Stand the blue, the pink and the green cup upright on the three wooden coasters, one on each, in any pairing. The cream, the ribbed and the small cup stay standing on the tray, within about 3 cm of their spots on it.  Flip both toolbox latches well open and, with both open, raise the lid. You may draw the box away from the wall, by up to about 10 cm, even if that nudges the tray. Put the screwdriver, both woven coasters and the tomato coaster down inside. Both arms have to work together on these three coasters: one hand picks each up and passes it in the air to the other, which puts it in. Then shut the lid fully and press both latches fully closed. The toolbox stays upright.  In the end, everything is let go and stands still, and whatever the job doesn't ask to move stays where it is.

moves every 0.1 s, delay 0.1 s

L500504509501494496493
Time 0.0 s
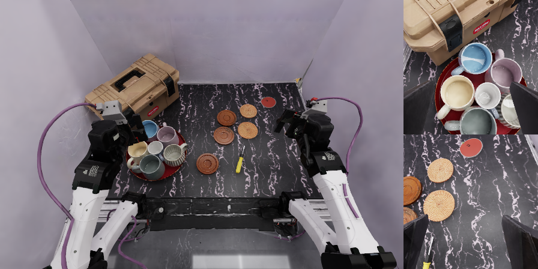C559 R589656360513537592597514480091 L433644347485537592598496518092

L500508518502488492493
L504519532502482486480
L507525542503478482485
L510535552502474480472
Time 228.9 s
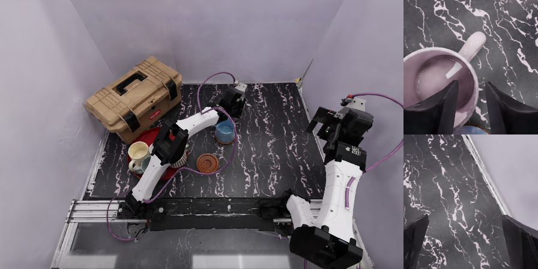C559 R620654353539547579590500456091 L546694406546557568586489451032

L500503499
L500503499
L500503499
L500503499
L500502499
L500502499
L499502500
L499502500
L499502500
L500502499
L500502499
L500502499
L499502500
L499502500
hold
L500502500
L497494497497500502500
L494487494495500504500
L494468493496500504500
L496449494498500502500
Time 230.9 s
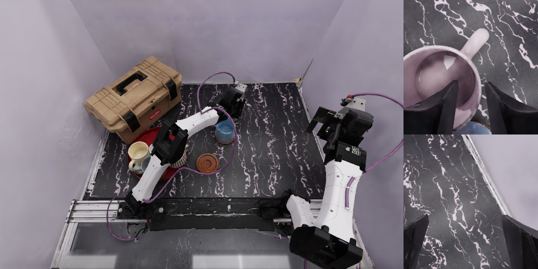C559 R620654353539547579590500456091 L544694404543562566587491451032

L498438496
L499433498503500496500
L493441492502501496500
L487449486501502497500
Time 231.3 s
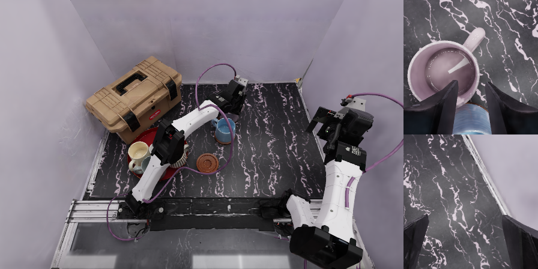C559 R620654353539547579590500456091 L542684402541565563587491452032

L474457474497503500500
L463466464493504502500
L447475452488505506500
L437480446486505508500
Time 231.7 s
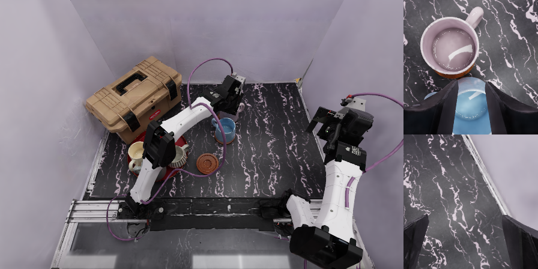C559 R620654353539547579590500456091 L532675390541572556586491450032

L430484443484506509500
L429487441484507509500
L431492441484507510500
L431498440483508510500
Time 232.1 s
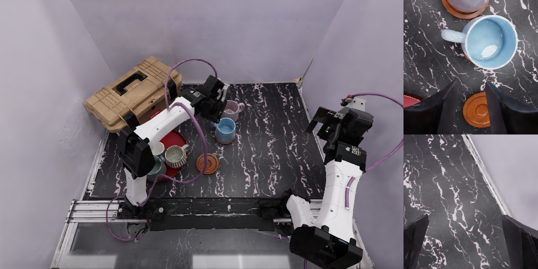C559 R620654353539547579590500456091 L510671372534584542586490450032

L432503440483508511500
L432506439483509511500
L432507441483509510500
L433508442483509510500
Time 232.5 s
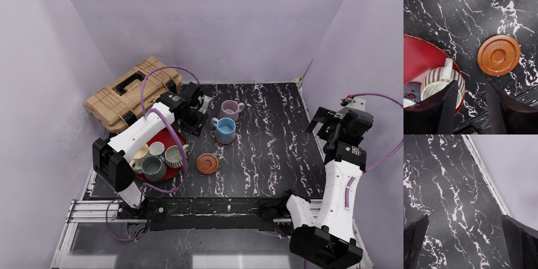C559 R620654353539547579590500456091 L488673353525594524585491448032

L435511444484509510500
L436515445484509510500
L440518448485508509500
L443519452485508508500
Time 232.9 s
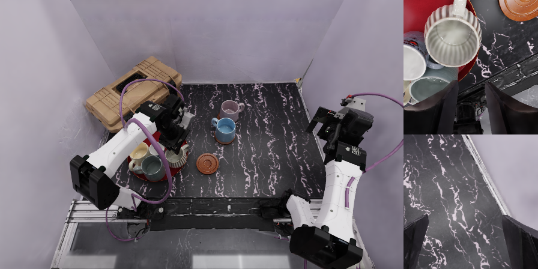C559 R620654353539547579590500456091 L467677335515599508584491446032

L454519462488506506500
L463519470490506505500
L478521483493504502500
L488522492496503501500
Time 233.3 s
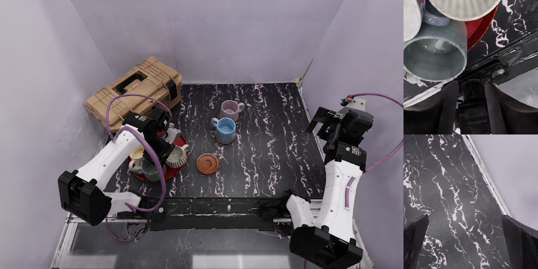C559 R620654353539547579590500456091 L453683323509600496584490446032

L496516500499503500500
L501509507501503499500
L503502511503502498500
L503500511503502498500
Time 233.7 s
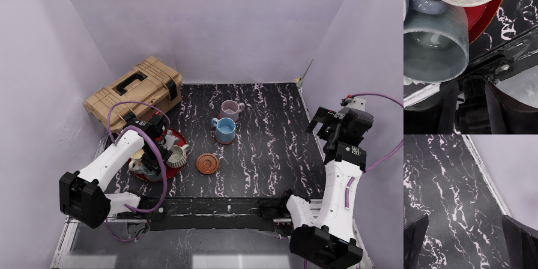C559 R620654353539547579590500456091 L452687321507599492584490446032

L503500510502502498500
L503500509502502498500
L503499508
L503499506
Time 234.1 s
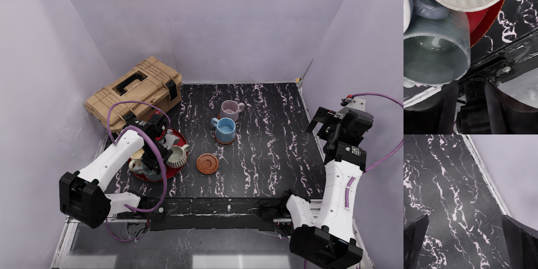C559 R620654353539547579590500456091 L452687322508599494583490445032

L502499505
L502499504
L502498503
L502497502
